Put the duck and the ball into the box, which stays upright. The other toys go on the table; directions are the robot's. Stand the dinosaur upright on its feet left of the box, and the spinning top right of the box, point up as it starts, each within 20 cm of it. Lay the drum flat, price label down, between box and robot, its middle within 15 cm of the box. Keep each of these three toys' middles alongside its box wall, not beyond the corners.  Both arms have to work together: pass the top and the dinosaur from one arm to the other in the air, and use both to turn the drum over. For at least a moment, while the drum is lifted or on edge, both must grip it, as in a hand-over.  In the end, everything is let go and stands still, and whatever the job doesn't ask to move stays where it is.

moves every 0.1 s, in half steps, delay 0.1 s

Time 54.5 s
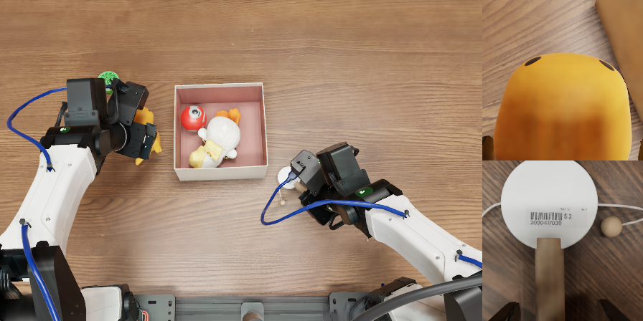C571 R535723302477593528570496571038 L446702331517587546595498467074

R506520478 L514426497539532500500
R510520480496502500494 L527450493540538503500
R510522480496502500494 L535474481536542503500
R507516485496500500488 L538480479533542503500
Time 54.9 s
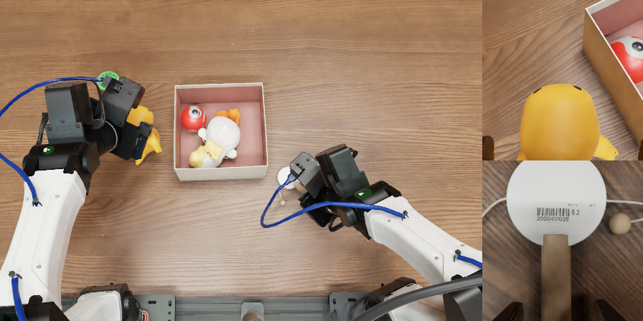C571 R535724301477594527570496571034 L448690331524576561589508456074

R502506492497500501488 L540478480536542503500
R502502497499500502488 L542476481537542504500
R501502498499500502488 L543480479536544503500
R501502498499500502489 L546482478536544503500
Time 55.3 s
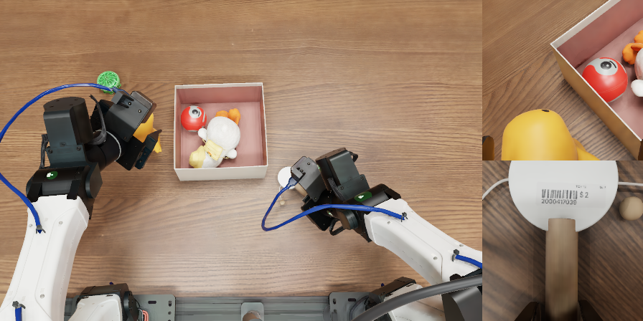C571 R535726299477594525570497572015 L454685329537562569577521440074

R500500500500500500491 L547482480536544503500
R500500500500500500492 L547482477537542504500
R499500502500502500495 L548482478537542504500
R500500500500502500504 L549484476537544504500
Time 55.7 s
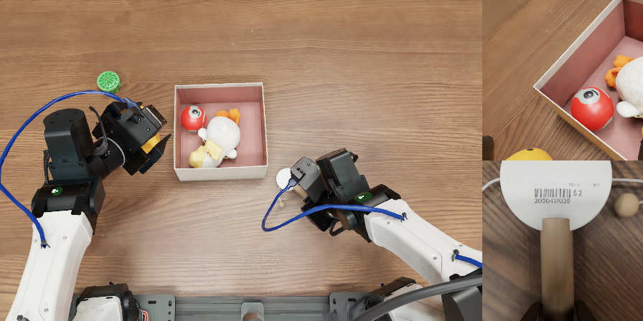C571 R535726299477594525570498572015 L460682328548550572566534433074

R502500501 L550486474536544503500
R502500501 L551486473536544503500
L553486474536544503500
L554486472537546504500
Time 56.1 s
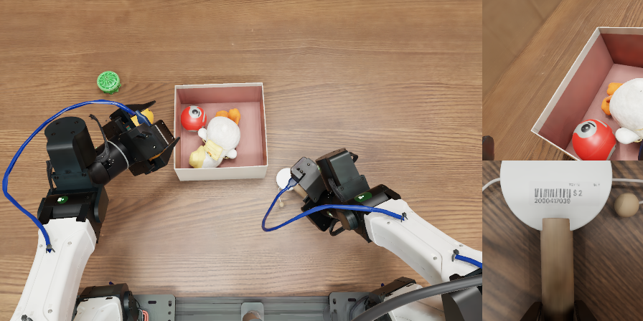C571 R535726299477594525570498572015 L466679327560537571552549430074

L558492470536546503500
L558500470533546503494
L557504467530546504494
L555504468532544505488
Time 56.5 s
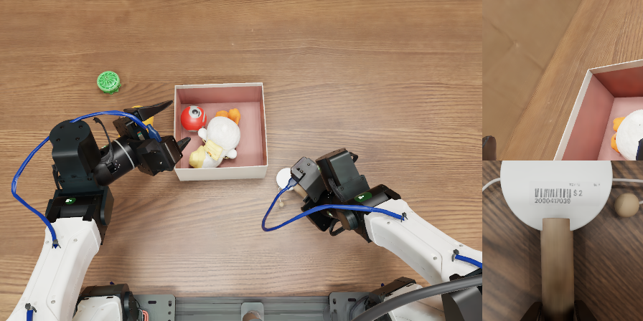C571 R535726299477594525570498571015 L474675324575522562535567434069

L555502468533544503488
L554508469533544503488
L549512469528540503488
L539516470520532502488
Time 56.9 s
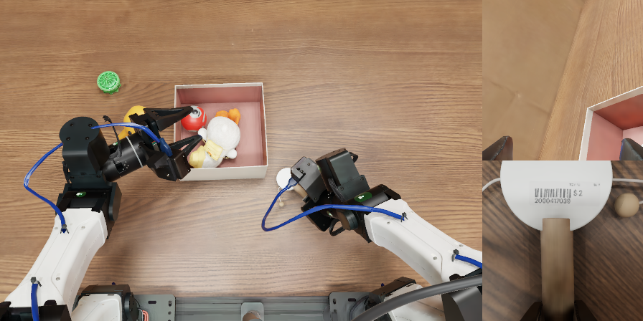C571 R535726299477594525570498571015 L481673323585514551522579443053

L531518472517528503488
L526520476515526502492
L524522479515524502500
L524520479515524502500
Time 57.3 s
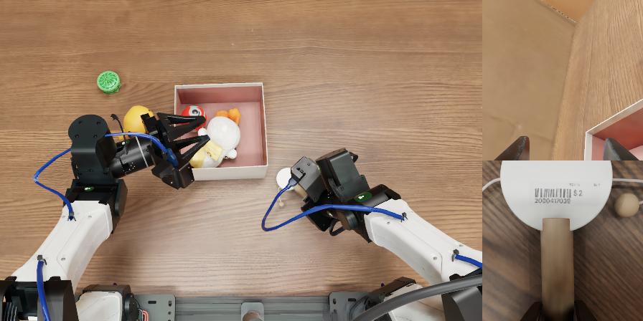C571 R535726299477594525570498571015 L485674320590510542514585449039

L519516481512518500500
L515518483512518500500
L512522484511518502500
L509524485506514501500
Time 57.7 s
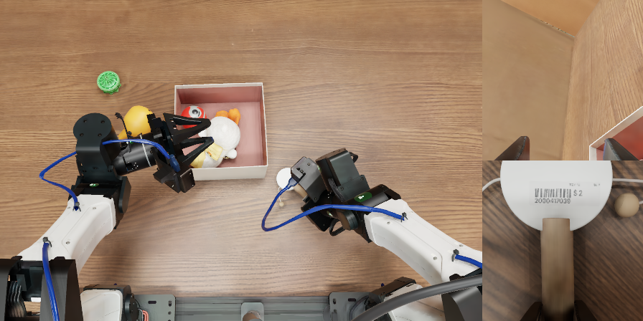C571 R535726299477594525570498571015 L487676320593508535510589455038

L507512488506510501500
L506506490503508499500
L505508491
L505508491
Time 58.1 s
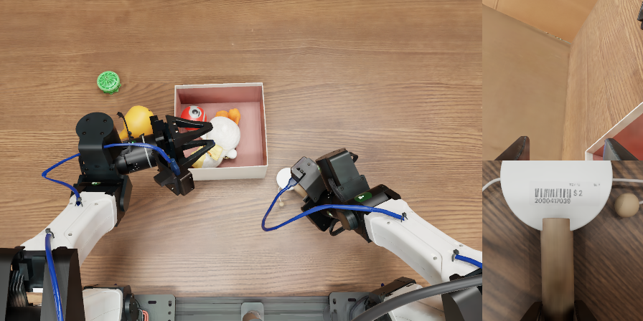C571 R535726299477594525570498571015 L487677319594508532507590457038

L504506493
L504506493
L503506495
L503504495
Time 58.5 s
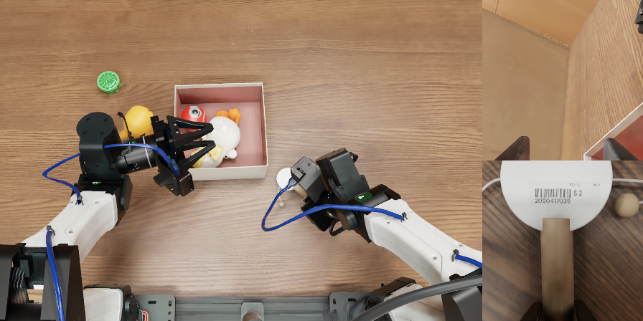C571 R535726299477594525570498571015 L487677318595507531507590457038

L502504497
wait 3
R500482500
R500466500498500503500
R498446503489508514500
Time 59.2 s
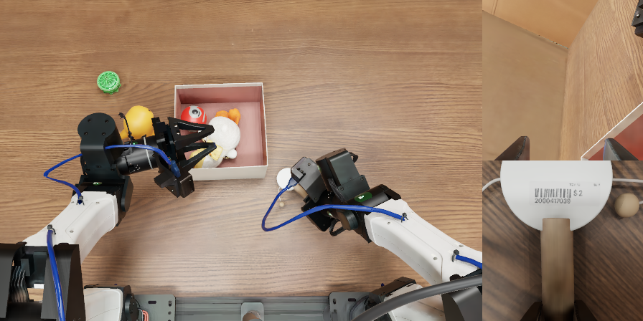C571 R536725298478594524570498571015 L488678318595507530507590456038

R489428514485514528500
R477414526483518539500
R468410525482520545500
R465410523480520549500
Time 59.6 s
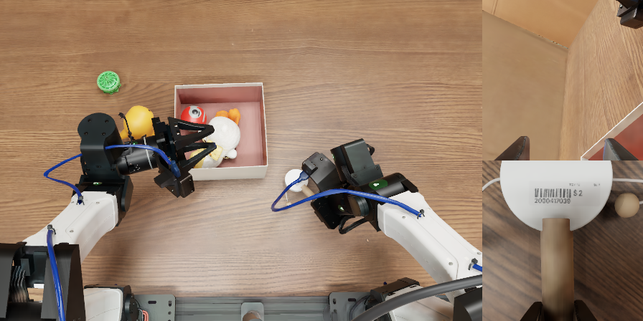C571 R538719297473595514576513564015 L488678318595507530507590456038

R464412521477520549500
R463412519477520549500
R461414518475520550500
R460414520475522550500
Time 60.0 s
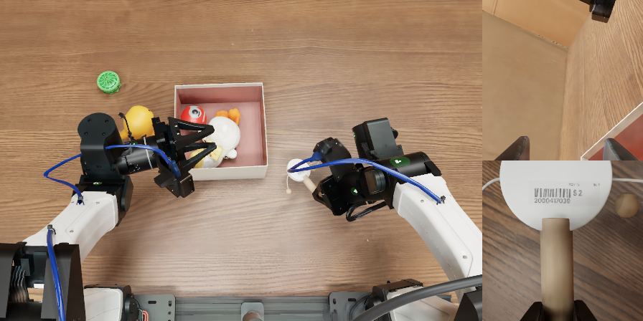C571 R536708298456589505579536550015 L488678318595507530507590456038

R459414522475522550500
R458414524475522550500
R455414524473522549500
R452416525473524549500
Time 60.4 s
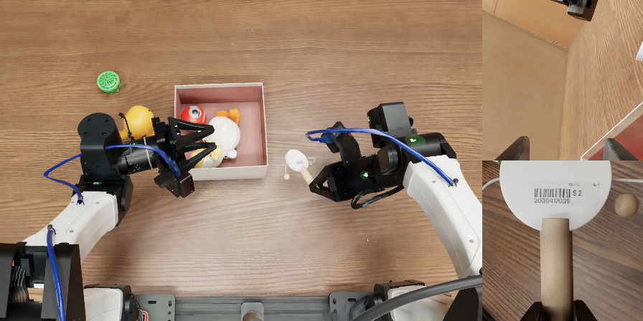C571 R532699299439579498575558532015 L488678318595507530507590456038

R451418527473524549500
R447422529471526548500
R445424530468526549500
R441430532466526549500
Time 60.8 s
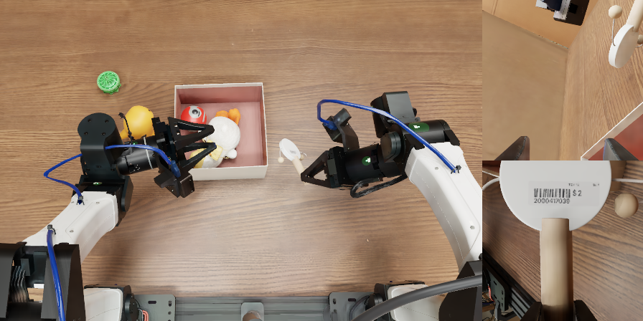C571 R525690302423563496563577509015 L488678318595507530507590456038

R436432536467526550500
R434438532466524549500
R433446518457522549500
R437460504447520550500
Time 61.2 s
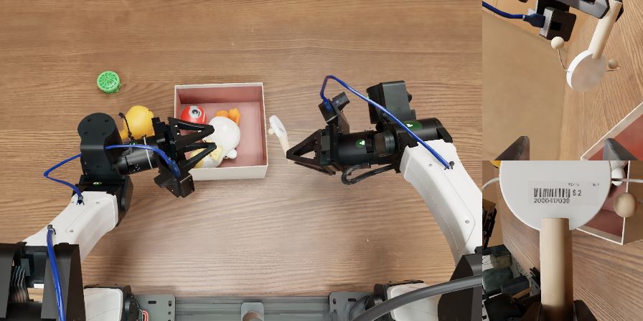C571 R518684311412547504547588498015 L488678318595507530507590456038

R441464497443518545500
R458468484446512535500
R465468481447508529500
R468470488457508525500
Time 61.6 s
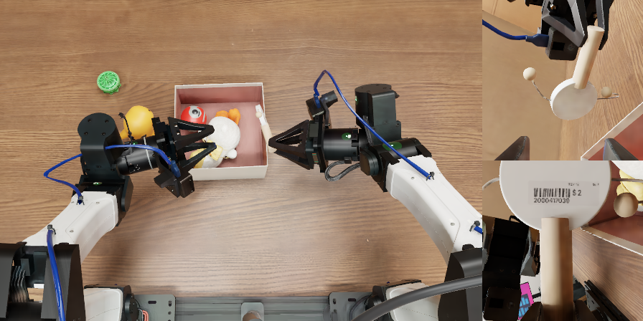C571 R510681315405529508527594481015 L488678318595507530507590456038

R469474489462506524500
R475482487463504519500
R482488487467502513500
R483492490472500511500
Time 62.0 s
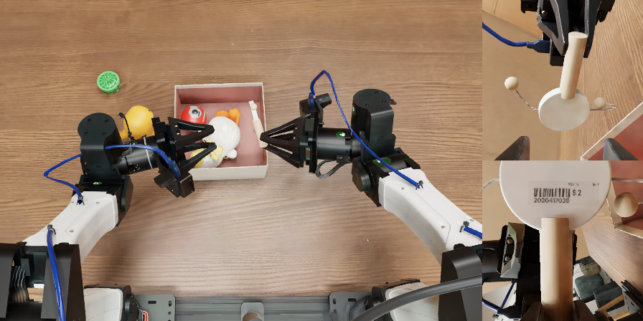C571 R506678315402519511514593467015 L488678318595507530507590456038

R481492493478500513500
R479496497477502512500
R480504498473502510500 L501500498
R487506499478502505500
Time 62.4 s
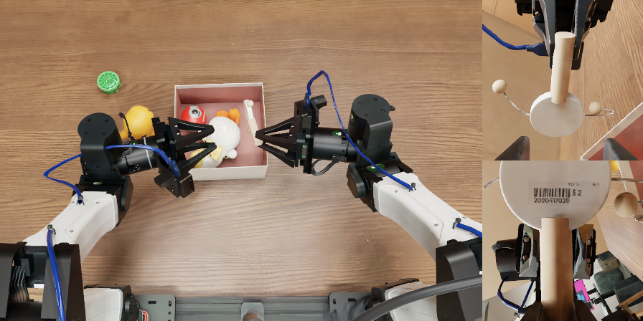C571 R503675316401512511507592462015 L488678318595507530507590456038

R491506499485502502500
R492504498491500499500
R493504496
R495502497
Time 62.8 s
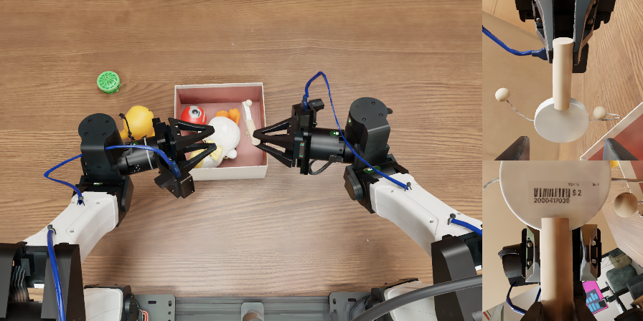C571 R503676316401512512505590457015 L488678318595507530507590456038

R495502497
R495502497
hold
hold
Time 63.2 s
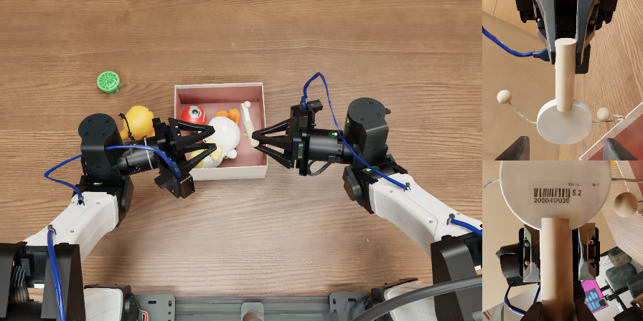C571 R502676315401512511506590456015 L488678317595507530507590456038

hold
hold
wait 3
L516502508502502497500
R501496503 L533508515501508494500
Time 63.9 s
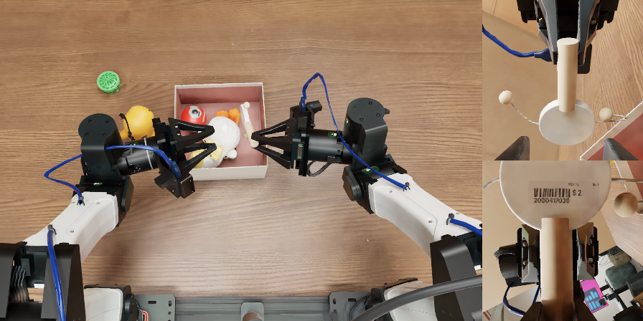C571 R502676315401512511506589455015 L488677318595507530507591458038

R501496503 L547520519491510492500
R501496503 L549518523486508492500
R501496503 L546504525491504492500
R501496503 L537498527492502493500
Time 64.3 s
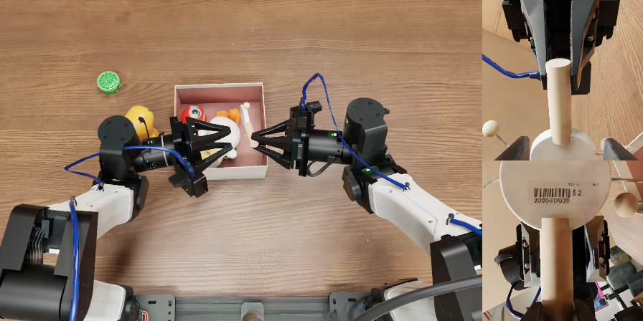C571 R502677315401513511506589455015 L496679318597502523507591459038

R501496503 L523498523493498496500
R501496503 L519498523494498499500
R499496502 L519496523
R499496502 L520496521
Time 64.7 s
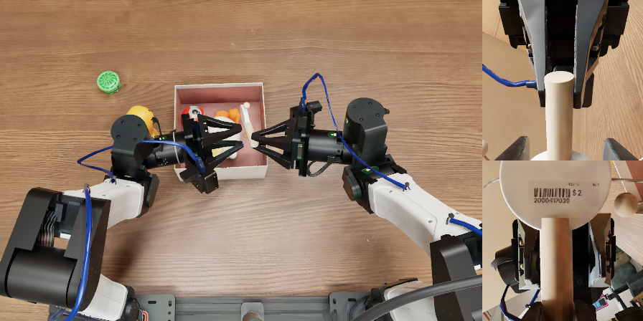C571 R502677315401513511506589455015 L500679319598501522509590457038

R501496503 L518500520
R501496503 L515500521
L517500522
L517498522
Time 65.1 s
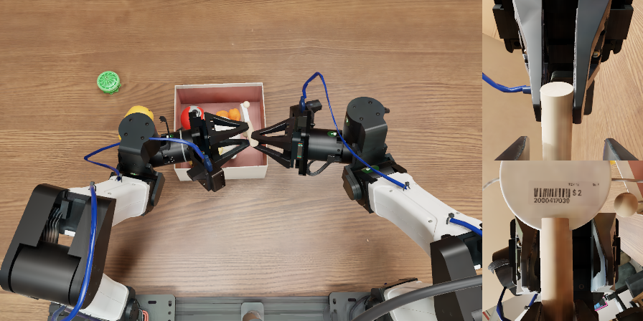C571 R502676315401512511506590456015 L503679320598501521509590456038

L514498520
L506500520
L503500518
L502500515
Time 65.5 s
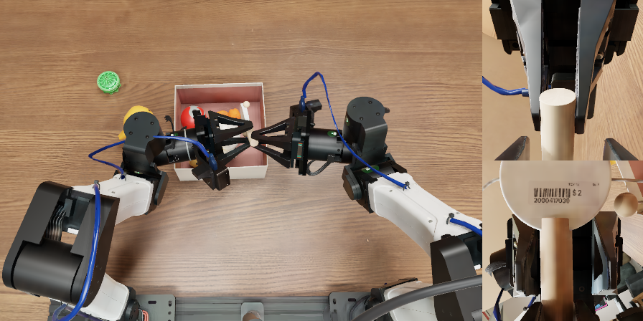C571 R502676315401512511506590456015 L505679320598501522509590456038

L502498515
L502498515
L502500513500498500494
L500502507500498500494
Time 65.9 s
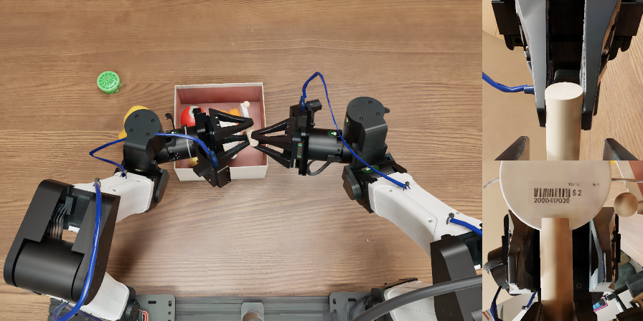C571 R502676315401512511506590456015 L505679322597501522509590457037

L501500503500500500488
L501498503500500500488
L500498500500500500488
L500500500500500500488
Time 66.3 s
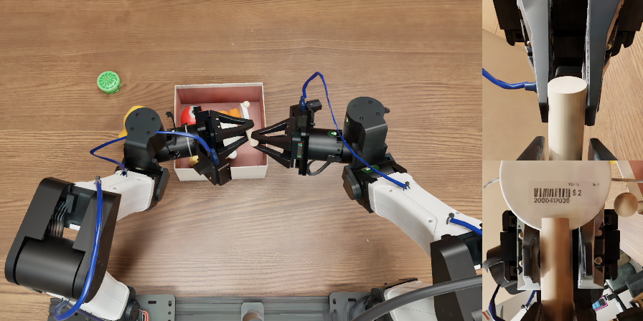C571 R502676315401512511506590456015 L505679323597501523509590456021

L501500498500500500489
L501500498500500500491
L501500498500500500492
L501500498500500500495
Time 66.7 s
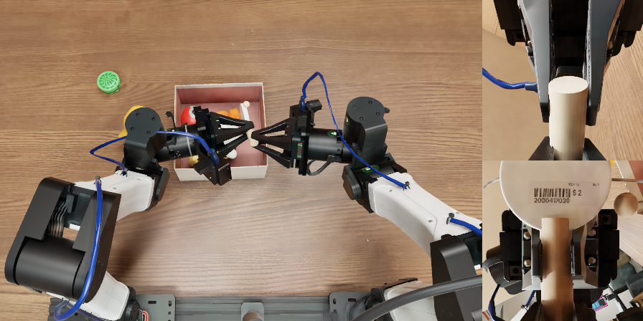C571 R502676315401512511506590456015 L505679323597501523509590456014

R501500498499500502515 L501500498500500500504
R501500498500500500515 L501500498
R501502498499500502510 L498500499
L498500499
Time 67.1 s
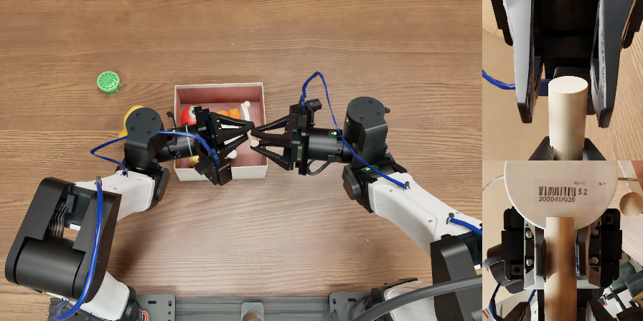C571 R502676315401512511506590457029 L505679323597501523509590456014

R518502497
R536504494
R540502491509500493500 L498492496499500506500
R533496487531496488500 L497484493497500512500
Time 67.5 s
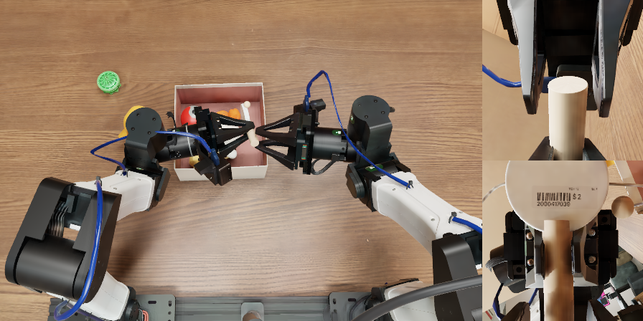C571 R505677316401513511506588453029 L505680322597503523508588454014

R523484488552494487500 L489472475504502524500
R520474498569492486500 L486460461515502533500
R521474501572492485500 L483470455525504541500
R521478503575492484500 L484482457531508542500
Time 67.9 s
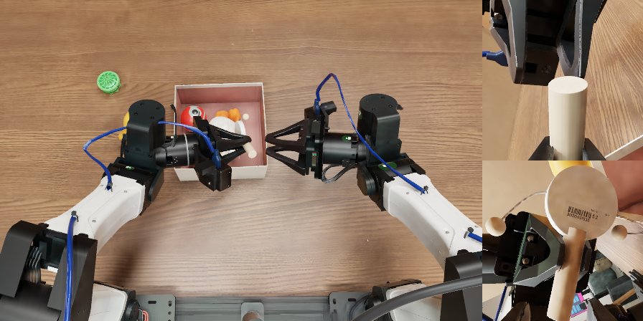C571 R509678313402519511514592464029 L503684316595523520494577437014

R523480504575494484500 L486498461529508545500
R523482504574494482500 L485508463526510546500
R522484506572496481500 L485512467523508547500
R523484509572496481500 L484516469519508546500
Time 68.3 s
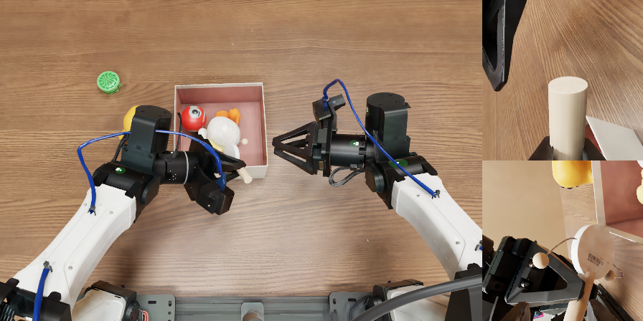C571 R512678313404524513523597492029 L500688305586548515471571436014

R523486509571496480500 L483524471514508546500
R524488507569496479500 L483528474512506547500
R524488507569496479500 L484532476509506547500
R524490507567496477500 L485536479506504548500
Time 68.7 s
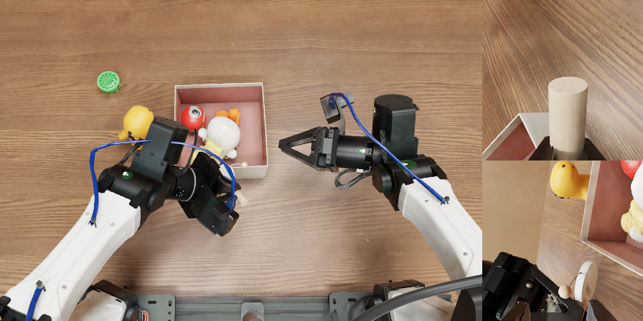C571 R516678313406528518532592524029 L497696295568573508448556435014

R525492506565498478500 L483540485504504547500
R525496506565498478500 L484548488501502549500
R525502501560498478500 L485556491498500550500
R525510497556496477500 L488558493496498549500
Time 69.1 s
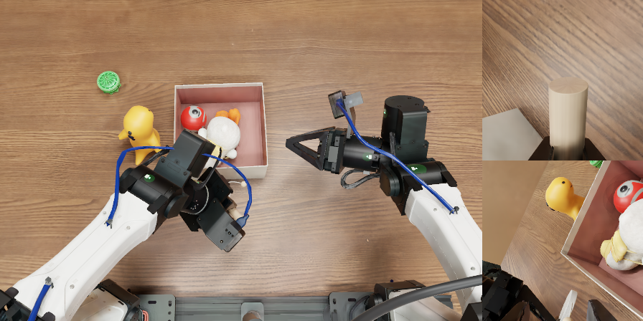C571 R519675314408530525539577551029 L494706289546589503432537437014

R526518495554496476500 L488558497496498549500
R526522492554498476500 L488560500493498550500
R525522489551498477540 L491558504494496548500
R524520491548498478540 L495554509495496544500
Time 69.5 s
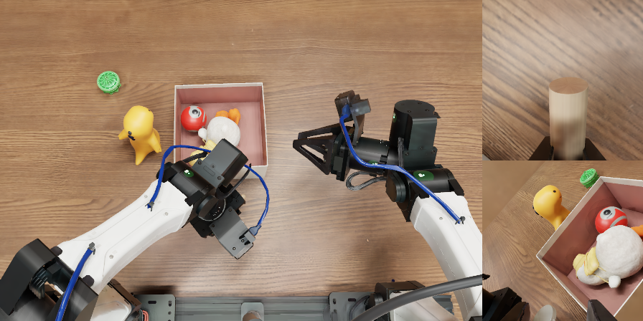C571 R522676314410531532544556570051 L492717287519598497424513436014

R519518495538498483526 L497538510499496532500
R518518494536498482509 L498530511500498519500
R517518491535498484500 L499524509501498510500
R517516491534500486500 L504522509
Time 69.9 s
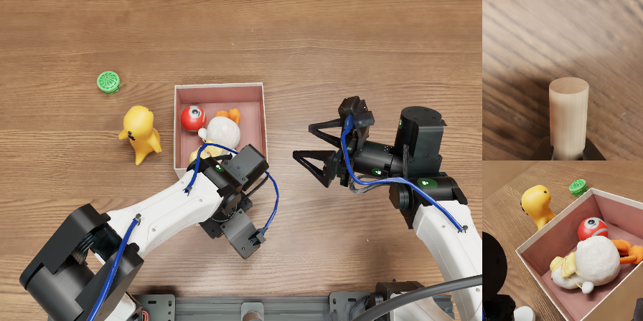C571 R525677314412530536546538580077 L490724287504600495424500435014

R514516492523500488500 L506514506
R514518492524500487500 L507512504
R519520492533500485500 L506514501
R517518491530500485500 L504514500
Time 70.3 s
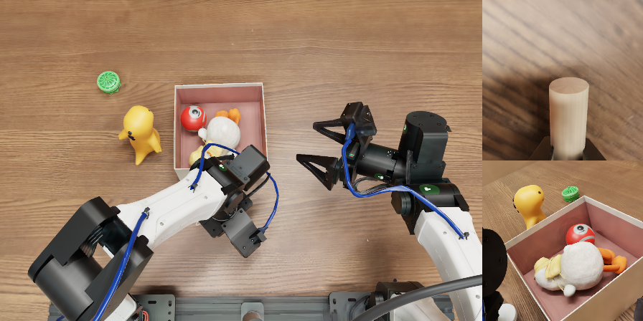C571 R526677314413529539547525585077 L491725288503600496424500435014

R517518491533500485500 L500512496
R519518492535500484500 L499508495
R517520491527500486500 L500508493
R514520492522500487500 L499508495
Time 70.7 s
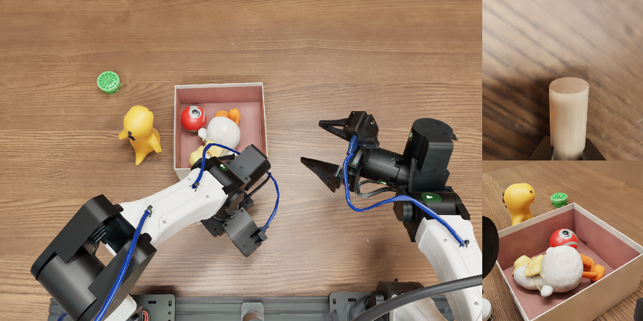C571 R529677314414527544547507588077 L491726289504600496424500435014

R511518493521500489500 L500508493
R508516491514500492500 L498508492
R506516490508502495500 L497506493
R505514491 L500502496
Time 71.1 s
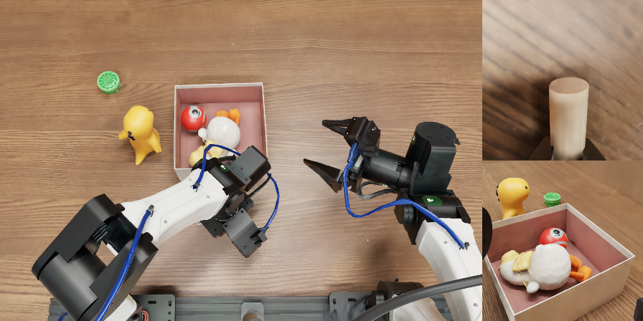C571 R530678315415526545546496589077 L491727288503600496424500435014

R505516491
R505516491
R505516491
R503512495
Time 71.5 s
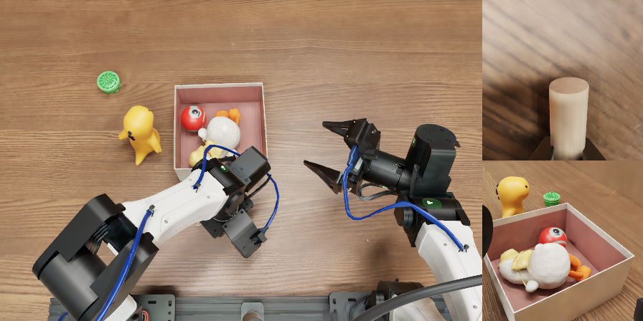C571 R530678314415526546546495589077 L491727288503600496424499435014

R501506498
hold
hold
hold
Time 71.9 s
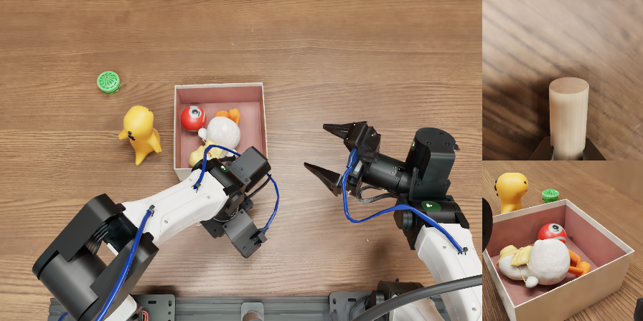C571 R530679314416527547547494588077 L491727288503600496424499435014

hold
L500500500500500500524
L500500500500500500524
L500480500500500500513
